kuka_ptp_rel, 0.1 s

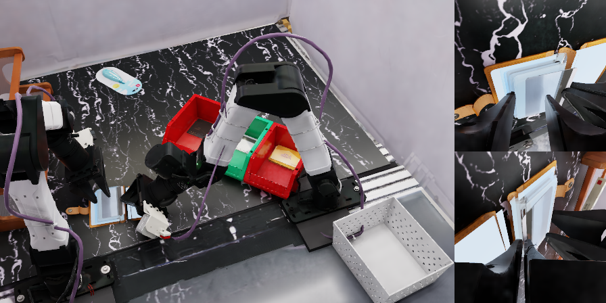R joints 72 112 45 31 -7 -95, 162 143 27, 13 81 -58, 9 57 82, 3. L joints -13 93 51 -48 20 -5, 203 196 35, -7 -33 -94, -12 -93 34, 31. Camera -579 169 964, 63 -24 -74, -36 -93 0

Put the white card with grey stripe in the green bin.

R: GRIP(0.0)
L: GRIP(30.4)
